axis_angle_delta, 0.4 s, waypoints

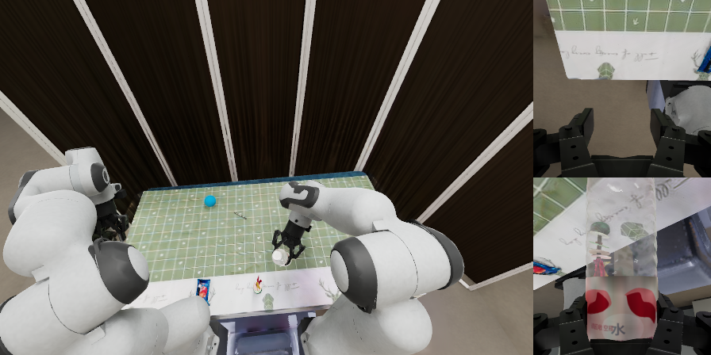R 250 -94 182, -63 45 -64, -59 -81 1, 48. L 283 511 327, -47 -3 -88, 7 -100 0, 50. Camera -80 -44 1064, 65 0 -76, -2 -100 -2

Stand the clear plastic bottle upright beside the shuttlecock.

right position: -3.8 -10.1 -1.3; rotation: 0.59 0.80 0.02 16.1; gripper: 0.8
left position: 0.0 0.0 0.0
